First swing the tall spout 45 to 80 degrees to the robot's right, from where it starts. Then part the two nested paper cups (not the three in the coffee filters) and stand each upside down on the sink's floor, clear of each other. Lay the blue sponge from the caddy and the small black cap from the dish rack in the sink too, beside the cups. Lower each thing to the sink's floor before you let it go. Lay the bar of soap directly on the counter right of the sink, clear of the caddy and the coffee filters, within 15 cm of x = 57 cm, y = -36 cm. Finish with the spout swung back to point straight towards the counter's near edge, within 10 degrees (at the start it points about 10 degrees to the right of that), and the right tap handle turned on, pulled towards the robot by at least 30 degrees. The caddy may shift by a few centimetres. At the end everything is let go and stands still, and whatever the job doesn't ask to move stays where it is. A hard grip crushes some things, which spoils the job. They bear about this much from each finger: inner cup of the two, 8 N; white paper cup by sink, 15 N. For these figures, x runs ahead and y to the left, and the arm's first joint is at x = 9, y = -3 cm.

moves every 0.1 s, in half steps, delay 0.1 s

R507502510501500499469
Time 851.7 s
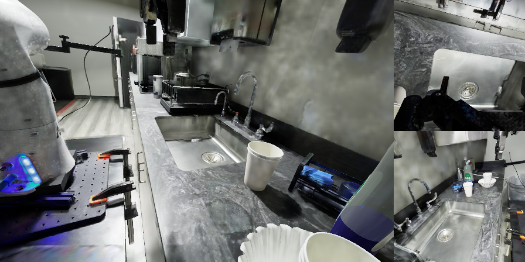C523 R477498345495596527442475578088e362428311

R515502519500500497469
R533506543502500493471
R549508566502498490480
R545510565502498490489
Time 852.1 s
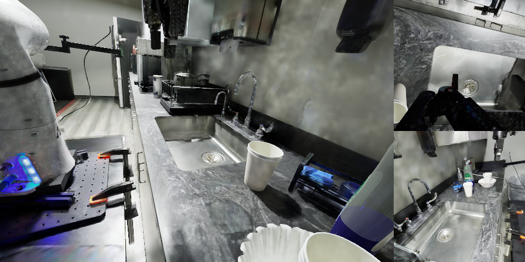C523 R480498347497596527442476578063e363427311

R551512570500500492500
R555512572502500490500
R559510579502502487500
R547508563502502490500
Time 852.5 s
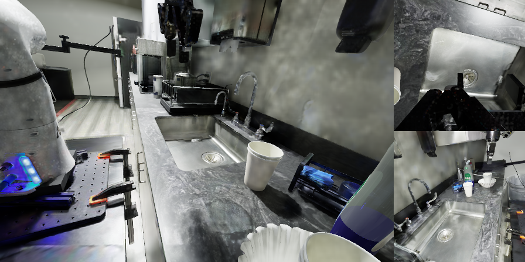C523 R488500358503596528439479576056e370423311

R548508565500502492500
R554506568502500490500
R562506576503500489500
R549504563502500490500
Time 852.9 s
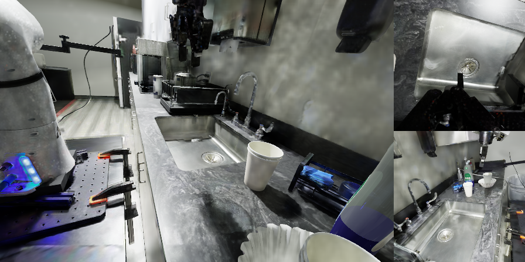C523 R494501366507596529438482576056e375420313

R552504566500502492500
R558504569502502490500
R565504579503502489500
R552504563502500493500
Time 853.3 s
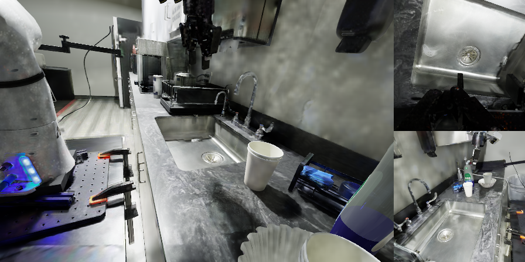C523 R501502375512595530436485576056e382417315

R552506566500500492500
R559506571502500490500
R565504579503500489500
R552504566502502493500
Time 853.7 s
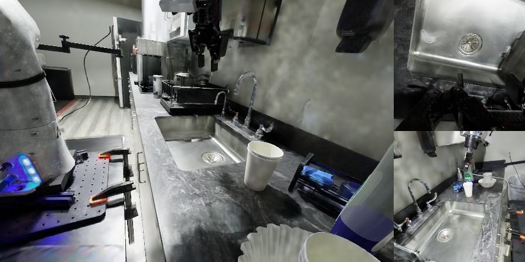C523 R508503385517594530435488575056e390415319

R554506568500502492500
R559506571502502490500
R566506581503500489500
R552506566503500492500
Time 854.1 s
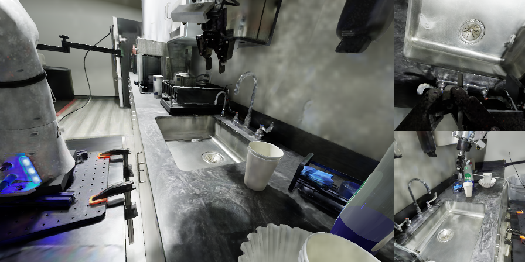C523 R515504394522592531434491575056e397413325

R555508569502500490500
R558508572502500490500
R565506582502500487500
R554506568503502492500
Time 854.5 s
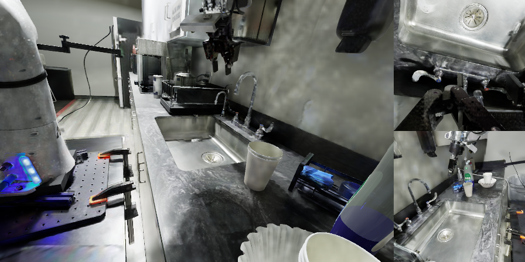C523 R524505404528591532433494574056e405412332

R555510569503502492500
R561512572502500490500
R566512581503500489500
R552510566503500492500
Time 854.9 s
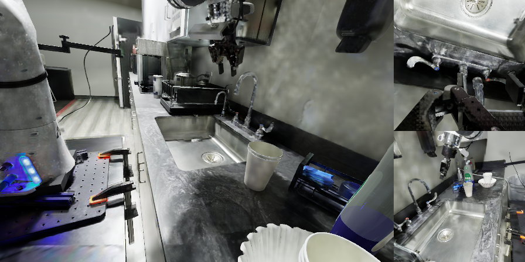C523 R530507412531589533432497574056e412412337

R554522565502502493500
R558532564502502493500
R559536565502502493500
R548530553
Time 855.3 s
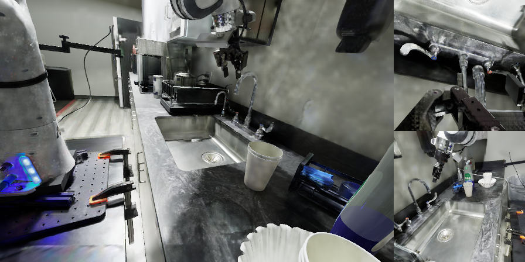C523 R538510421535587533432499574056e420414345

R543532545
R539530538
R535528533
R529526530
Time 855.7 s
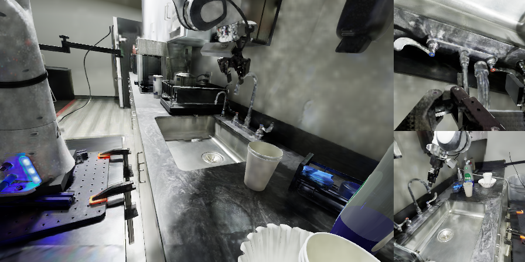C523 R543515426536587533433500574056e426417351

R525522526
R522518523
R517510517
R515510516
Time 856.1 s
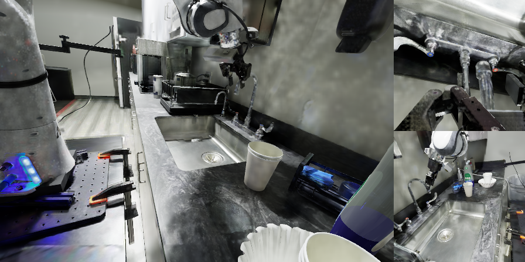C523 R545518429536587533434499575056e429418354

R515510513
R517512515
R517514515
R512510513
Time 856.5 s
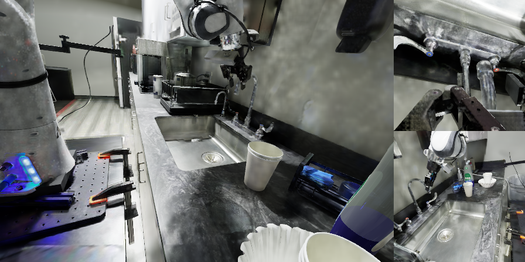C523 R546520430536587533434499575056e430419356

R511506512
R508502509
R507500507
R506500506
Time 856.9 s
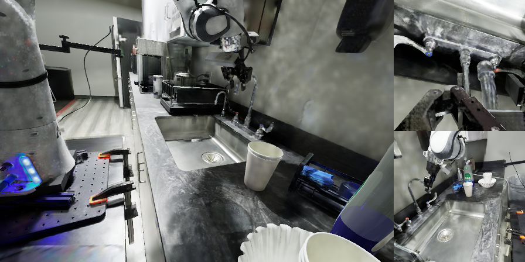C523 R547521431536587533434499575056e431420357

R506500506
R506500503
R504502502
hold
